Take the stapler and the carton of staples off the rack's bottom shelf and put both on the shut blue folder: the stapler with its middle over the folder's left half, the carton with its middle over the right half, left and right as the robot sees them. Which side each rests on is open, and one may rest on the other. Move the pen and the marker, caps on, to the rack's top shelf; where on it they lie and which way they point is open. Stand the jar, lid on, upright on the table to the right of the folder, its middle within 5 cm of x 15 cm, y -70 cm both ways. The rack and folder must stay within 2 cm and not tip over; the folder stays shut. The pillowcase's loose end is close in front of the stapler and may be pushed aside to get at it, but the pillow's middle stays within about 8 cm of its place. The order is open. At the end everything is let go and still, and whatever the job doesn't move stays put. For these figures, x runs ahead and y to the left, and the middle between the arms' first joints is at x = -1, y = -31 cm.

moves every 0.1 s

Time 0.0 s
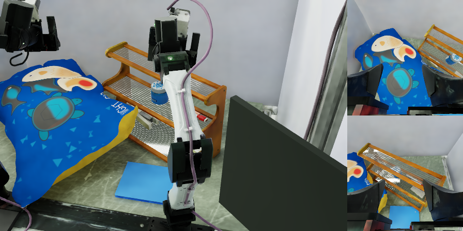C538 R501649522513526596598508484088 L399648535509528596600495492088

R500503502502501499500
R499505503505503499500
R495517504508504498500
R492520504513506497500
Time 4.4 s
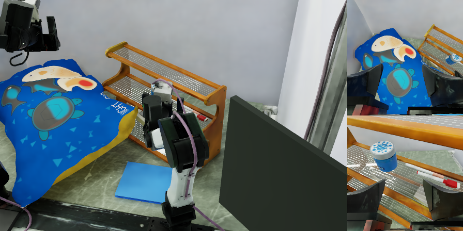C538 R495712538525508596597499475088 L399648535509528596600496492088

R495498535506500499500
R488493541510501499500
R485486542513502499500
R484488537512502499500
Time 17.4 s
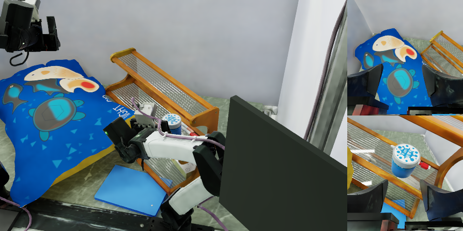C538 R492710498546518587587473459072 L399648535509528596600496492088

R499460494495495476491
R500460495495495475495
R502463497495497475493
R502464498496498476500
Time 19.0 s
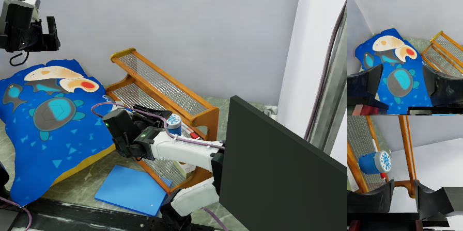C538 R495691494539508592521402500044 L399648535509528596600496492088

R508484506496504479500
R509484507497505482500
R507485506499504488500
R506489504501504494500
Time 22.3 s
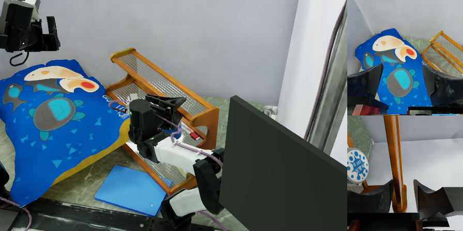C538 R508685504550500587502400499044 L399648535509528596600496492088

R499511504498498497500
R497510504498497498500
R495509504498496498500
R496509503498496498500
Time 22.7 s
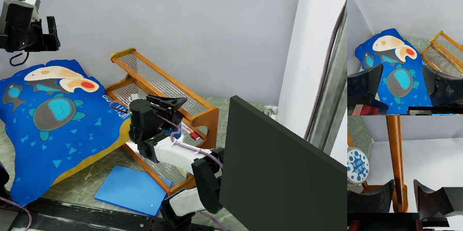C538 R508686504551501586501400500044 L399648535509528596600496492088

R496509503498496498500
R496509503498496498500
R496508503498497498500
R497505502
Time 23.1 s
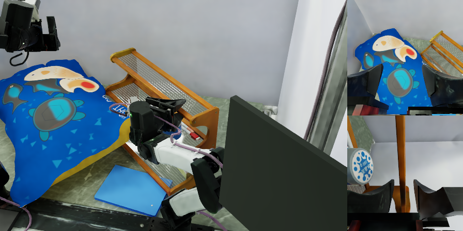C538 R508688505549501587500400502044 L399648535509528596600496492088

R498501501
hold
hold
R500499500501500500460
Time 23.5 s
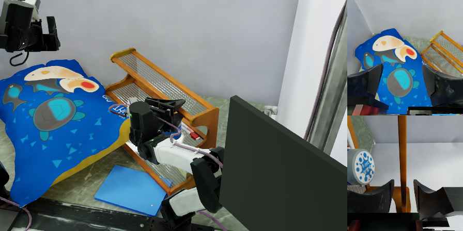C538 R507688505548502588499400502038 L399648535509528596600496492088

R500500500501500500460
R500500500500500500469
R500499500500500500490
R500499500500500499490
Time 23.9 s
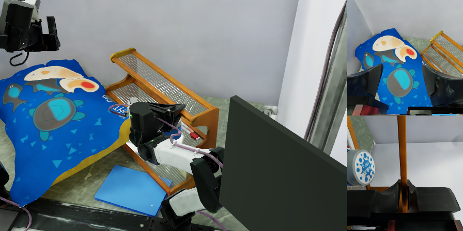C538 R507688505548501588500400501012 L399648535509528596600496492088

R500499500499500499490
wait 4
R500498499500500500490
R500496499
R500493499502500501490
R501490499503500502490
R502488500504500502490
R502485501505499503490
R503484503506497503490
R504483506506495502490
R506481510507493502490
R507480512507492501490
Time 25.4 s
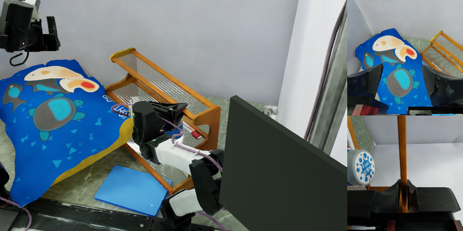C538 R509688507547501589500400502012 L399648535509528596600496492088

R508479513508491501490
R507477514509490501490
R507476514510490501490
R506474514510489501490
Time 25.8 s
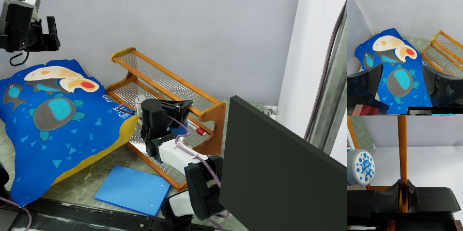C538 R513688511543502590500400502012 L399648535509528596600496492088

R505472515511489501490
R505471515512489501490
R503469516512488500490
R502468516513488500490
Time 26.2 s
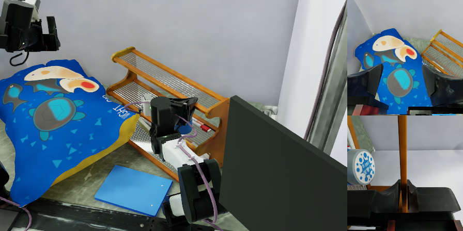C538 R518688514538502593500400502012 L399648535509528596600496492088

R498468512513490500490
R497466511513491500490
R496466510514491500490
R497465511514491500490
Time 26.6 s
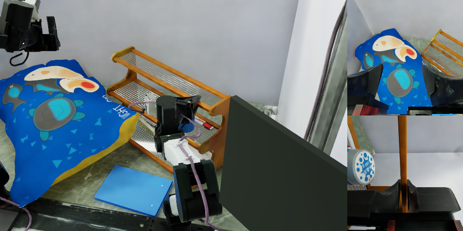C538 R520688517534502594500400502012 L399648535509528596600496492088

R496465510514492500490
R497466507513494500490
R498468505512496501490
R500469504512497501490
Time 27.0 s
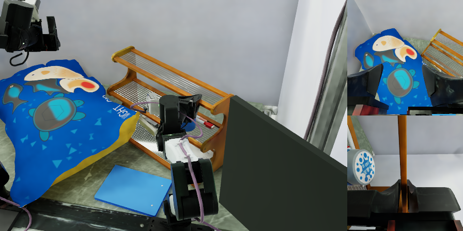C538 R521688518532502595500400502012 L399648535509528596600496492088

R500469504512498501490
R499469503512498501490
R499469502512498501490
R498469502512498501490
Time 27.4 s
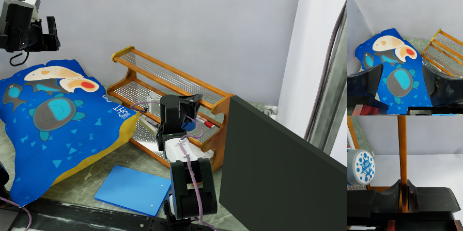C538 R521688519532501595500400502012 L399648535509528596600496492088

R498469502512498501490
R498469502512498501490
R498469502511498501490
R498470501511498501490
R498470500511498501490
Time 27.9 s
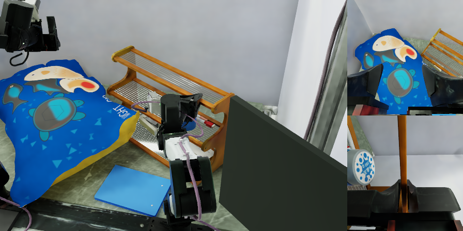C538 R521688519532502595500400502012 L399648535509528596600496492088

R498471499511498501490
R498471498511499501490
R498471498511499501490
R498471499511499501490
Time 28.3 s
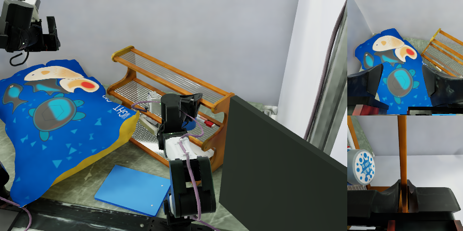C538 R521688520531502595500400502012 L399648535509528596600496492088

R499471500511500501490
R498471502512500501490
R496470504513500502490
R496472506513501502490
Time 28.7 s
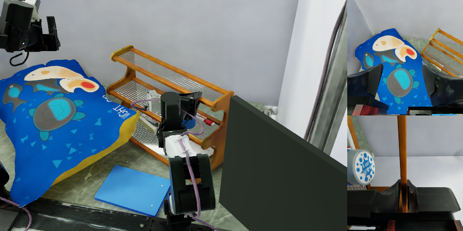C538 R520688521531502595499400502012 L399648535509528596600496492088

R495472507513501502490
R494472507513501502490
R493472506513501502490
R493472506513501502490
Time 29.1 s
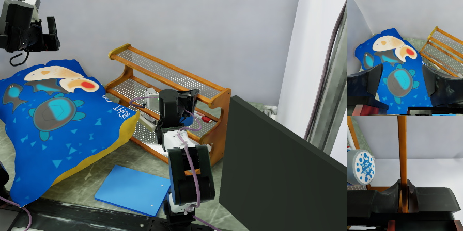C538 R518688525530502595500400502012 L399648535509528596600496492088

R494472506513502502490
R496472503513502502490
R497472501513502502490
R497472500513502502490
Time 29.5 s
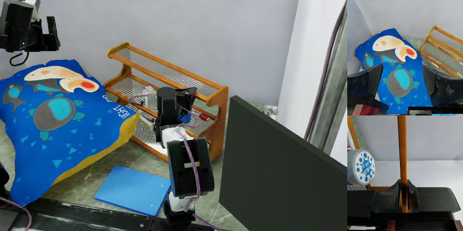C538 R517688528529502596500400502012 L399648535509528596600496492088

R497472500512502502490
R495474501512501502490
R495476500511500502490
R496476499511500502490
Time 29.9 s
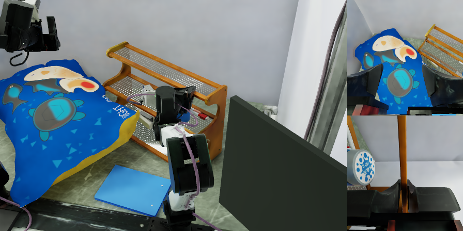C538 R516688530529502596500400502012 L399648535509528596600496492088

R496476498511500502490
R497476497511500502490
R497476497511500502490
R497476497511500502490
R497476497511500501490
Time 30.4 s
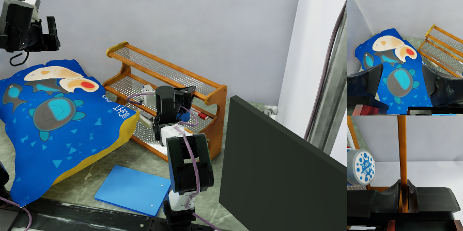C538 R516688530529502596500400502012 L399648535509528596600496492088

R497476497510500502490
R498476497510500502490
R499476497510500502490
R500477497510500502490
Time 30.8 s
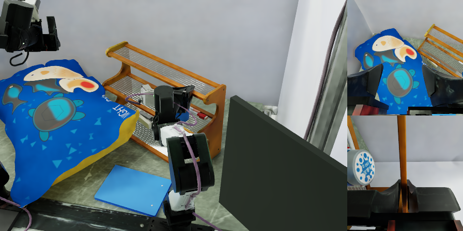C538 R515687530529501596499400502012 L399648535509528596600496492088

R501479497510500502490
R501479497510501502490
R501480497510501502490
R501481497509500502490
R502483498509500502490
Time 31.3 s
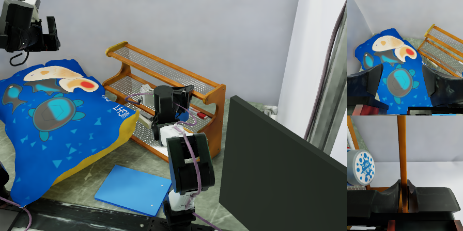C538 R515687530529501596499400502012 L399648535509528596600496492088

R502487498507500502490
R501490499505500502490
R501493499504499502490
R501497500503499502490
R501500500502499502490
R501503500501499502490
R501506500500498502490
R500509501499498502490
R500511501498498502490
R501514501497498502490
R502512500497498502490
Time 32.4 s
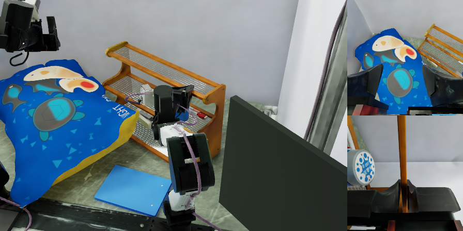C538 R515687530529501596499400502012 L399648535509528596600496492088

R503511500498499501490
R503511500
R502511500
R502511500
R502511500
R503511500
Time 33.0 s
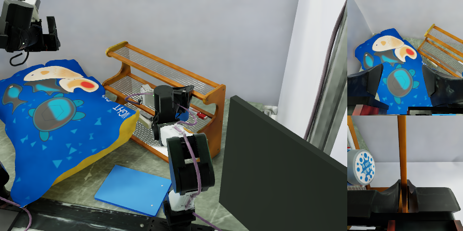C538 R515687530529502596499400502012 L399648535509528596600496492088

R501510500
R500510500
R500510500
R500510499
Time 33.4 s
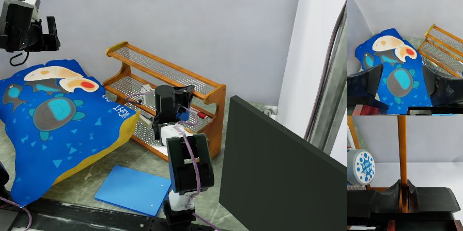C538 R515687530528502596499400502012 L399648535509528596600496492088

R500510499
R500509499
R501505499
R501505499
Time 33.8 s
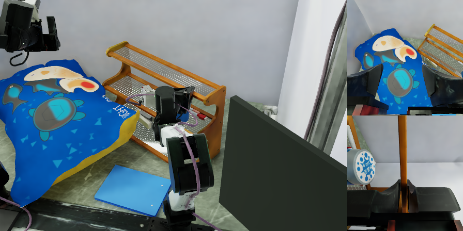C538 R515688530527502596500400502012 L399648535509528596600496492088

R501505499
R501505499
R501505499
R501505499
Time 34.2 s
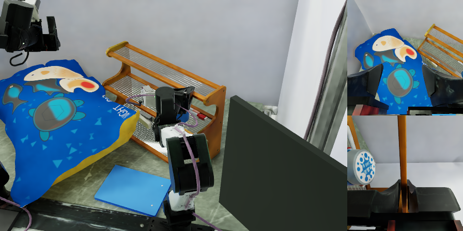C538 R515688530527502596500400502012 L399648535509528596600496492088

R501506500499501500490
R501507500
R501508500
R501510500
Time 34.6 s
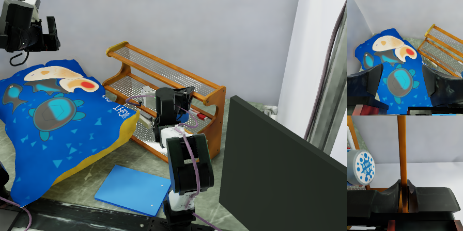C538 R515688530527500596500400500012 L399648535509528596600496492088

R501512500
R502513500
R502514500
R502517501496502501490
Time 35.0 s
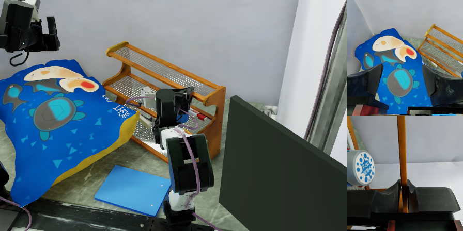C538 R515688530526499597499400499012 L399648535509528596600496492088

R502519501495502501490
R502519501495502501490
R502519501495502501490
R502519501494502501490
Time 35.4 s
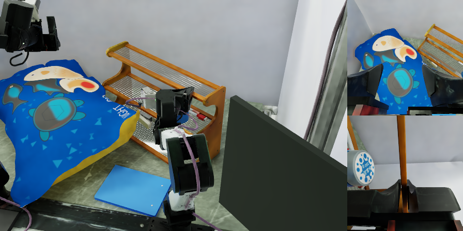C538 R515688529526498597499400498012 L399648535509528596600496492088

R502519502494502501490
R503519502494502501490
R502519502494502501490
R502519502494502501490
R502518502494502501490
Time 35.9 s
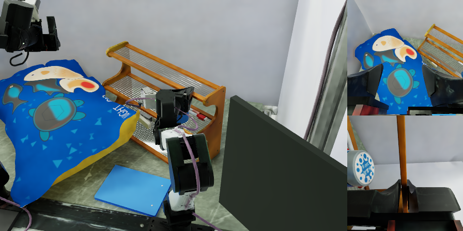C538 R515688529526497597499400498012 L399648535509528596600496492088

R502518502494502501490
R502517501494502501490
R501517501494501501490
R501517501493501501490
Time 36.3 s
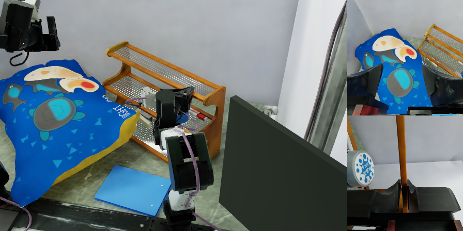C538 R515688530527497596499400497012 L399648535509528596600496492088

R501517500493501501490
R501516500493501500540
R501515500492501500540
R501514500492501499540
R500505499495500498523
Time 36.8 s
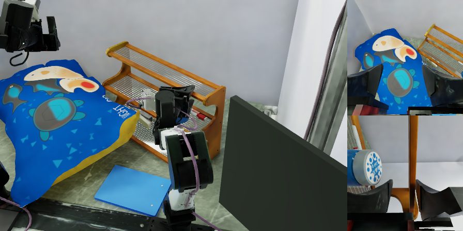C538 R515693530528503596502400503055 L399648535509528596600496492088

R499496499497499497518
R499491498499498497511
R498488493499499496500
R497484488500499496500
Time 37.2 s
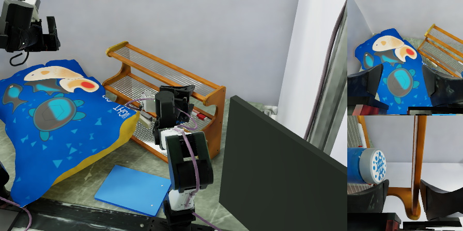C538 R515695529528506596501400506070 L399648535509528596600496492088

R496483476500500496500
R496484466500502496500
R496489462501503500500
R496497462500504504500
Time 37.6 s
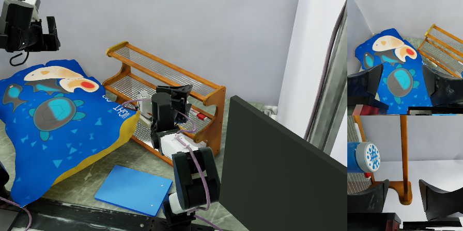C538 R512689521527502596503400502070 L399648535509528596600496492088

R496504473501505511508
R496507481502505517508
R496508488503506521510
R496507491504506523505
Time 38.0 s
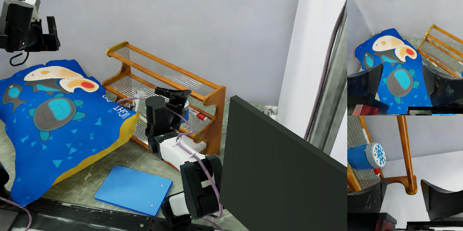C538 R509691516530505595521402499080 L399648535509528596600496492088

R495503492506506525508
R494500494507506525505
R494496495507506526505
R494493496508506526500
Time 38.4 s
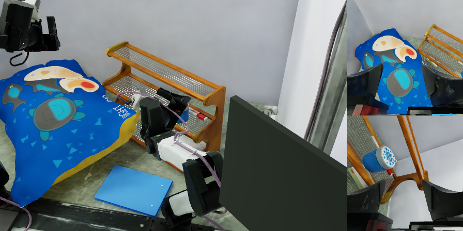C538 R506695514533509594544410493086 L399648535509528596600496492088

R494492497509506527500
R495495498510505527500
R495498500510505527500
R496499501511504526500
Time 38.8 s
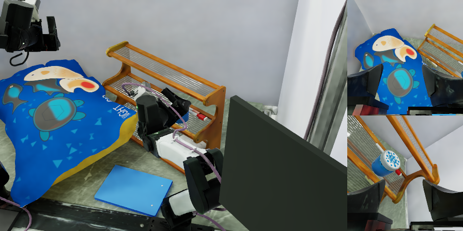C538 R504697514535510593565426483087 L399648535509528596600496492088

R496499502511504526500
R496499503512504526500
R497499503512504527500
R497500503512504527500
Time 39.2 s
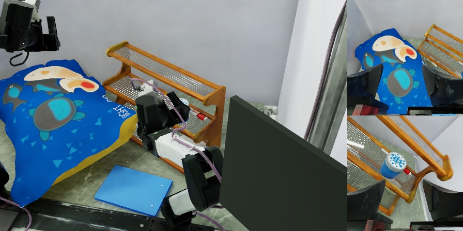C538 R502699515536511593581447475087 L399648535509528596600496492088

R498501503512504527500
R497503503512503527500
R498505503511504526500
R499507503510503524500
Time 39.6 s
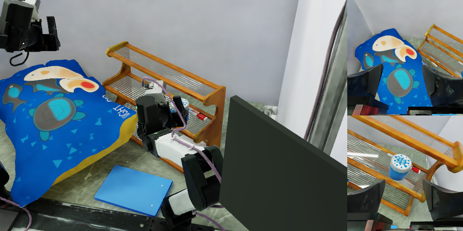C538 R500700517536511593591473468087 L399648535509528596600496492088

R500506502507502518500
R500506502507502517500
R499505502507501516500
R499504502505501513500
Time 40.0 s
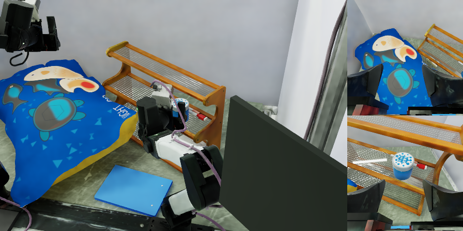C538 R499703517537512592593493463087 L399648535509528596600496492088

R501504501503500508500
R502504501500499503500
R503503500
R502502499
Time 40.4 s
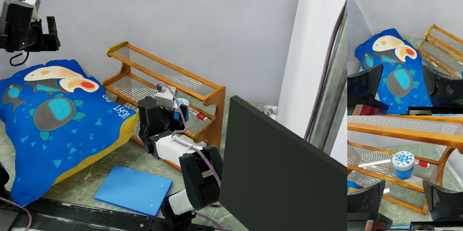C538 R499704518538512592592501462087 L399648535509528596600496492088

R502501499498498497500
R502501499498498497500
R502501499498498496500
R502501499498498496500
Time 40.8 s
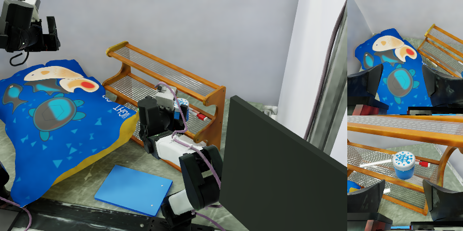C538 R499704518537513592593502462087 L399648535509528596600496492088

R502501498498499496500
R502500498499499497500
R501499498
R501500499
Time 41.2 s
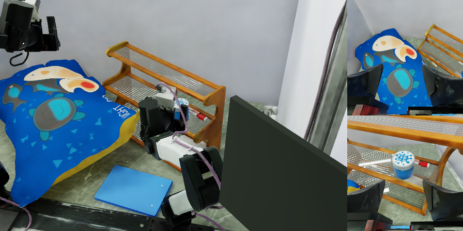C538 R500704517536512592593499463087 L399648535509528596600496492088

hold
hold
hold
R500502504
R500502508501501502500
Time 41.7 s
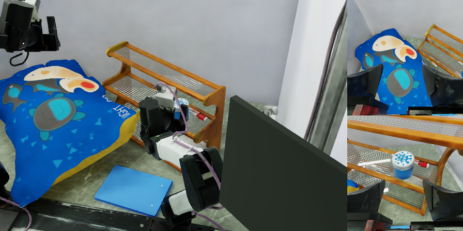C538 R500704517537513592593498463087 L399648535509528596600496492088

R501506516501501502500
R500507524503501504500
R501507528504501504500
R501504529505501504500
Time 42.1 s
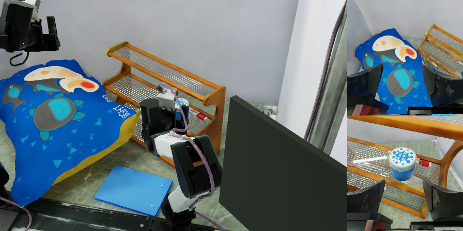C538 R502711523539517591592495461087 L399648535509528596600496492088

R502498528506500504500
R502493526507499504500
R501487522507498504500
R499483521508498503500
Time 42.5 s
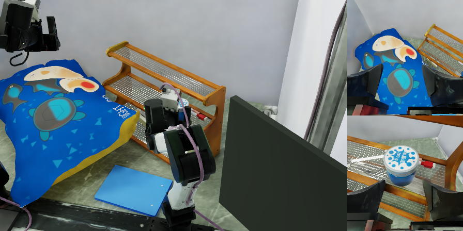C538 R504715528540519590592495460087 L399648535509528596600496492088

R498482520508498503500
R499482520507499502500
R499482518507499502500
R500483515506500502500
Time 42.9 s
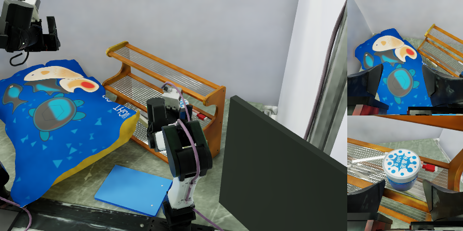C538 R505716531539518590592496461087 L399648535509528596600496492088

R501485513505501502500
R502487512504502502500
R501487511504501501500
R499486510505501502500
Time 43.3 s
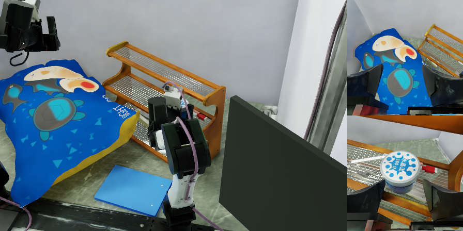C538 R506716532540518590592496460087 L399648535509528596600496492088

R498486509505500502500
R498486508505500502500
R498486508505500502500
R498486508505500502500
R498486508505500501500
R498487506504500501500
